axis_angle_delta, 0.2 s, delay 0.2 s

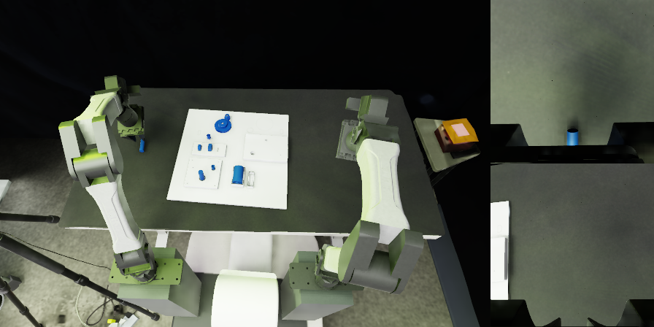R 290 -306 168, 55 -10 -83, -18 -98 0, 29. L 432 357 39, 36 4 -93, 12 -99 1, 28. Camera -172 -42 878, 52 3 -85, 3 -100 -1

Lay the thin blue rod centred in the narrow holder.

right position: 0.0 0.0 0.0; rotation: -0.68 -0.58 0.45 0.1; gripper: 2.9
left position: -0.8 -0.4 -1.5; rotation: 0.03 1.00 0.00 2.6; gripper: 2.7
